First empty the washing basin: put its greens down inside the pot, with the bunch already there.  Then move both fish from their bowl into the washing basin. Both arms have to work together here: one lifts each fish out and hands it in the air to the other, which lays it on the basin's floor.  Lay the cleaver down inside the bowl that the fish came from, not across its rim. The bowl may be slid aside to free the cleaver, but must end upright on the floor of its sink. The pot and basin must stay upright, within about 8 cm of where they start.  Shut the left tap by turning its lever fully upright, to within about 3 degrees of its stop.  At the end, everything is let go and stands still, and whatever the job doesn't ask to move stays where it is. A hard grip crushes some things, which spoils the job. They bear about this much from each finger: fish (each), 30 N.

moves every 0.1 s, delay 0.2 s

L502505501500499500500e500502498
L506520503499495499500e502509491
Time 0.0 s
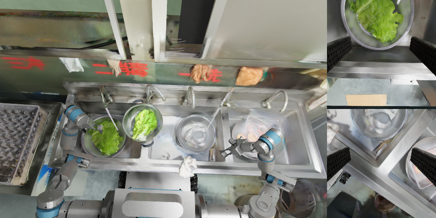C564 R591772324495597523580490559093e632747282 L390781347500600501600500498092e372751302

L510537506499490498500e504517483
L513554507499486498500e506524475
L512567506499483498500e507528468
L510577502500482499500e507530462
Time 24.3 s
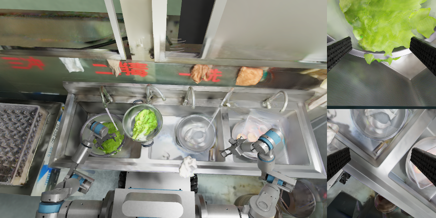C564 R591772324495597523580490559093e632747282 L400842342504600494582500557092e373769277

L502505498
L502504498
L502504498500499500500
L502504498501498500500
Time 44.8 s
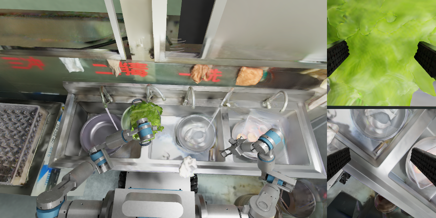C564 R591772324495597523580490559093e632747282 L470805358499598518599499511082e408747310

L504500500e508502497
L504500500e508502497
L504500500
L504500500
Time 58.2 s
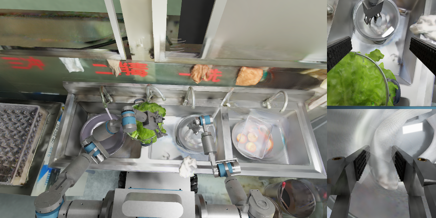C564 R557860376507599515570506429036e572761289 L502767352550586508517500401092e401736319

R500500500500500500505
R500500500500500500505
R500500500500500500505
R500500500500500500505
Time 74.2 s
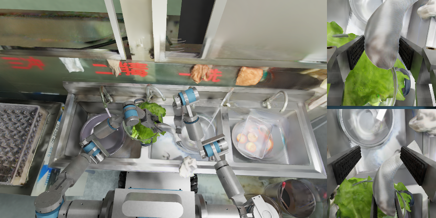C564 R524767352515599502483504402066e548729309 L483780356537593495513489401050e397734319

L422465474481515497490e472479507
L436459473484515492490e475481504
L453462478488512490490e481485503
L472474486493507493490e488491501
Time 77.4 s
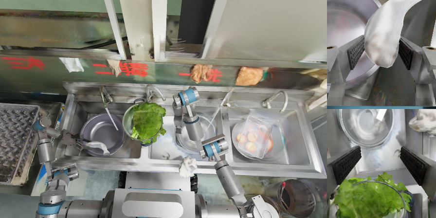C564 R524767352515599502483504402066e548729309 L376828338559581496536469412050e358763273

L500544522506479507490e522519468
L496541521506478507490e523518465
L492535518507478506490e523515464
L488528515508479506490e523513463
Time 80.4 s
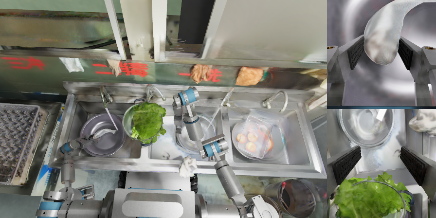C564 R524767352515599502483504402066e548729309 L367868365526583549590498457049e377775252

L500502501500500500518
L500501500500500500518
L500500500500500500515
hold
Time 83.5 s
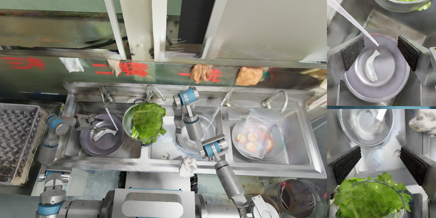C564 R524767352515599502483504402066e548729309 L402784359540589523539507408058e347753281

hold
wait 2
L509500502500501498500e504501504
L532500507498504496500e515502517
L563497512496507493500e530500535
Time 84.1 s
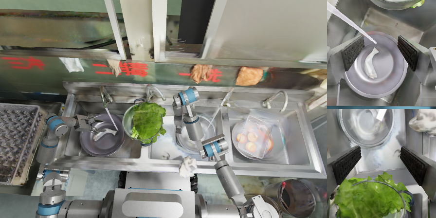C564 R524767352515599502483504402066e548729309 L403784359540589523539506408058e348751285

L592490514494510492500e544495549
L611482511494514493500e556486558
L621474504497518497500e566475561
L620468494499519502500e571463558
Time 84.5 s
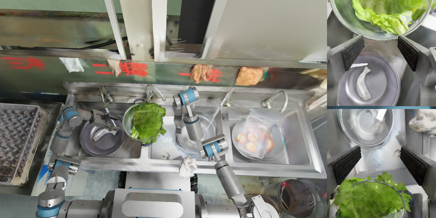C564 R524767352515599502483504402066e548729309 L438782363551586508525494403058e364747300

L608466487502518506500e571453550
L594468483504517509500e569448539
L573473484506513510500e560450527
L551480487507509509500e545460516
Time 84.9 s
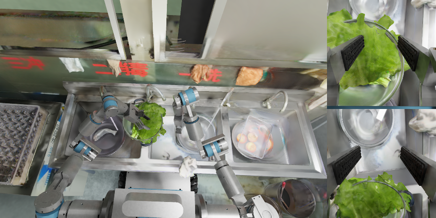C564 R524767352515599502483504402066e548729309 L484769357544590495499495400058e392733319

L528488492505506506500e526475507
L510495497502502502500e510490502
hold
hold
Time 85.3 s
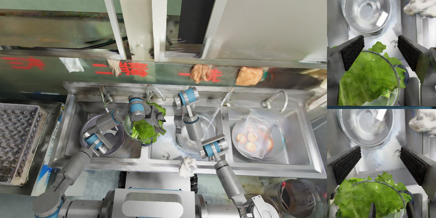C564 R524767352515599502483504402066e549729309 L499763352536593498491502400058e407720325

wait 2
R505512505499499500500e504506499
R516542514498496500500e514523494
R533578520497493501500e526543485
R548603517496491500500e534555476
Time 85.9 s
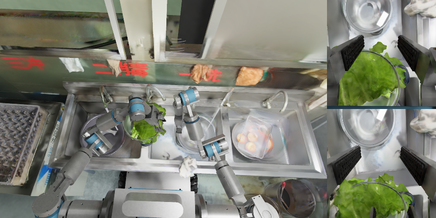C564 R527774355514599501486503401066e552734306 L499764353536593498491502400058e407720325

R557609507496490498500e535554469
R555595497496491497500e531545469
R538562493497495497500e520528478
R516525495e508511490
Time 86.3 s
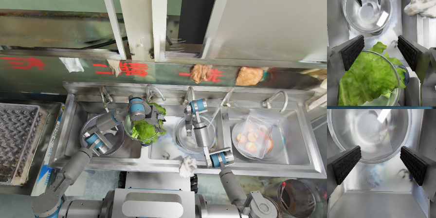C564 R548817358516599497501497400066e562751298 L499764353536593498491502400058e407720325

R503505499
hold
hold
hold
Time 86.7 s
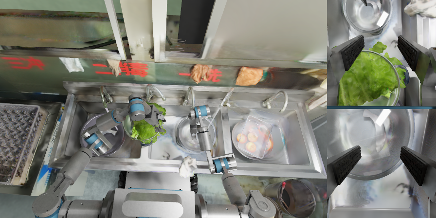C564 R553823358518598497502496400066e567757293 L499764353536593498491502400058e407720325

R505510503500498500500e503503498
R519534508499494501500e509507494
R535561508497490501500e514511490
R546574503497488500500e517513488
R545570497497488500500e517512487
R531547495498493500500e511507492
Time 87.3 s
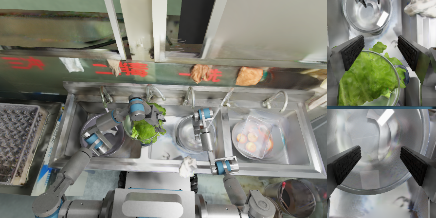C564 R565844361517598497518494402066e570760291 L499764353536593498491502400058e407720325

R513518498e505503497
R502503500
hold
hold
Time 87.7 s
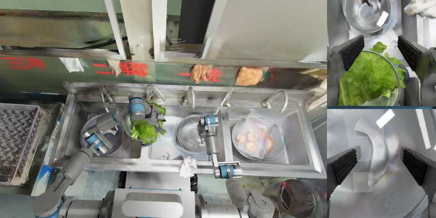C564 R574857359518598495523491403066e574763288 L499764353536593498491502400058e407720325

hold
R498506499500500500495
R497511498500501500495
R496513497500501500489
R495513497500501500492
R496509498500501500495
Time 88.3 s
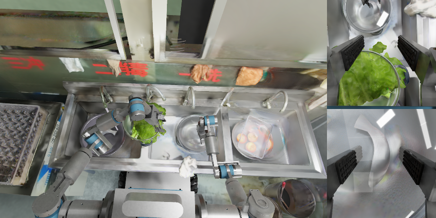C564 R572860359517598496523492403059e574762288 L499764353536593498491502400058e407720325

R499509500
R500512500
R500508500
R500506500
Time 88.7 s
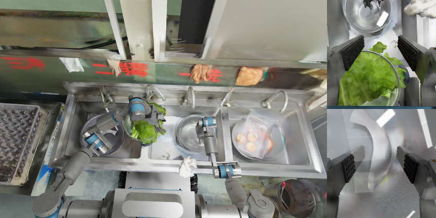C564 R572865358517598495522491403054e573762288 L499764353536593498491502400058e407720325

R500508500
R500507500
R500505501
R498504503
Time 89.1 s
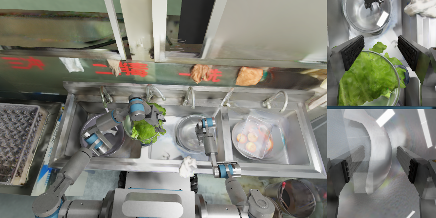C564 R572868358517598495522492403054e573762289 L499764353536593498491502400058e407720325

R498504505
R499502503500499500495
R500500500500500500495
R500500500500500500489
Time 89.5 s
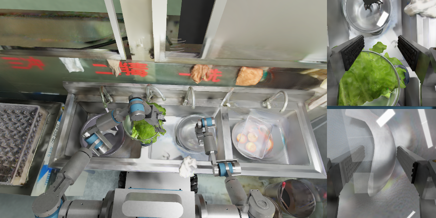C564 R571869360517598496522492403053e572760290 L499764353536593498491502400058e407720325

R500500500500500500489
R500500500500500500489
R500500500500500500489
R500500500500500500489
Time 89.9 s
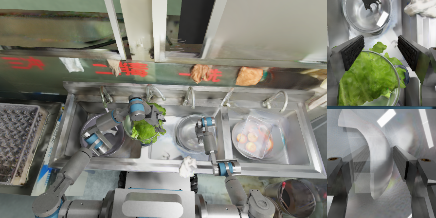C564 R571869360517598496522492403039e572760290 L499764353536593498491502400058e407720325

R500500500500500500489
R500501499500500500489
R500501499500500500489
R500500500500500500495
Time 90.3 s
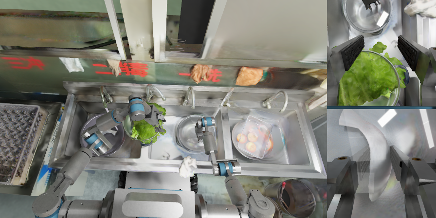C564 R571869361517598497523493403030e572760290 L499764353536593498491502400058e407720325

R500500500500500500495
R500496499500500500495
R500492500500500500505
R500489500
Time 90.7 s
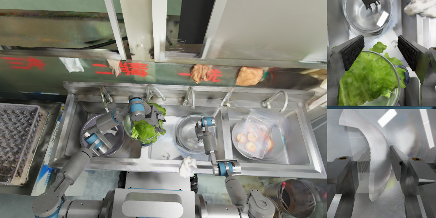C564 R571868360517598496522492403030e572761290 L499764353536593498491502400058e407720325

R500486501
R500485501
R500486500
R500489500
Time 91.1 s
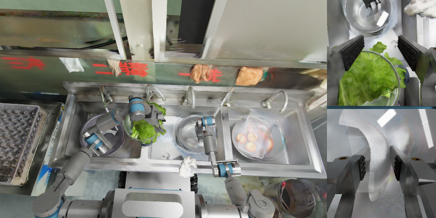C564 R570863360517598496522492403030e572761289 L499764353536593498491502400058e407720325

R500495501
hold
hold
hold
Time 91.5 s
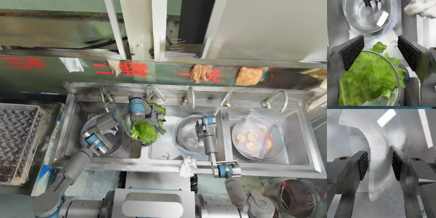C564 R570861359517598496522492403030e572762288 L499764353536593498491502400058e407720325

hold
R493491502e497497503
R478469504e491494506
R462443506500501502500e484489510
R450427504500500503500e479486512
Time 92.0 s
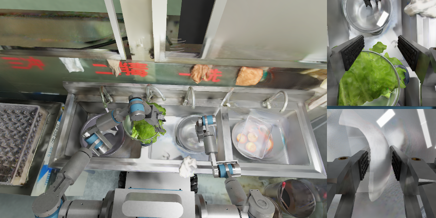C564 R568855360518598495522491403030e570760290 L499764353536593498491502400058e407720325

R451424497500500503500e478485511
R460434492e482488508
R475458493e489492505
R489484497e496498501
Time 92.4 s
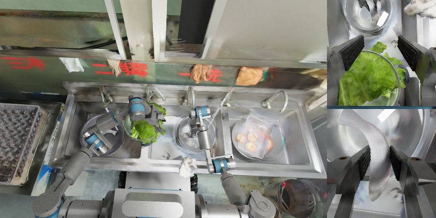C564 R548825359514599495521493403030e564756294 L499764353536593498491502400058e407720325

R498497499
hold
hold
hold
